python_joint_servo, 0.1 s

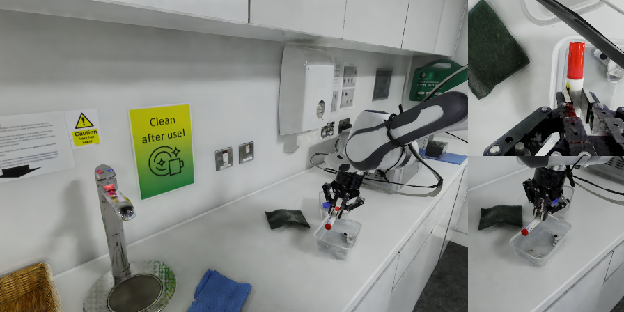R joints -22 -5 14 -134 13 140 -127, 535 -62 92, 20 7 -98, -92 -33 -22, 16. Camera 143 647 523, 76 -58 -30, -61 -79 -1
arm.servo_j([-0.391, -0.081, 0.242, -2.341, 0.222, 2.441, -2.217])
arm.gripper.move(0.016)

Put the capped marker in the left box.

arm.servo_j([-0.371, -0.075, 0.250, -2.482, 0.277, 2.619, -2.224])
arm.gripper.move(0.000)
